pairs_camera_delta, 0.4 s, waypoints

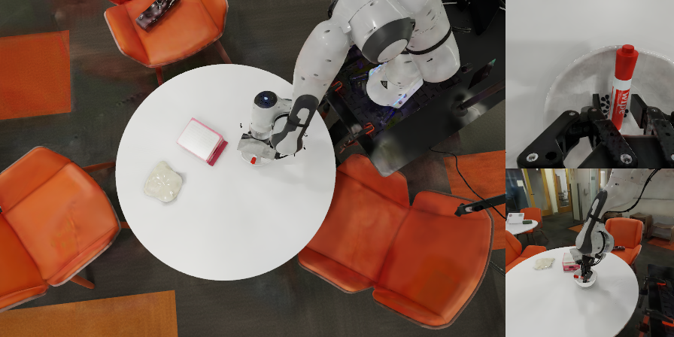R 19 -67 1290, -6 43 90, -95 -29 7, 40. Camera 1297, 0 -18 -98

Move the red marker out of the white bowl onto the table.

position x=-5 y=+4 z=-1 rotation rx=-0.1 ry=-1.0 rz=+0.0 grip=-40
